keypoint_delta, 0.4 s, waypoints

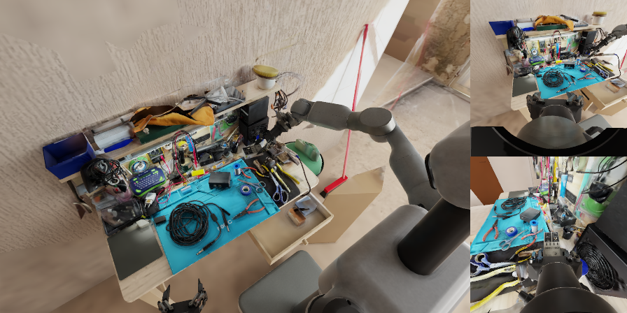R 109 943 817, -65 73 -21, -31 -1 95, 53. L -159 805 155, -15 60 78, 98 0 19, 89. Camera 1005, 0 77 63, 100 0 0

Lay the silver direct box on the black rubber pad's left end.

R501526500496500513505500486
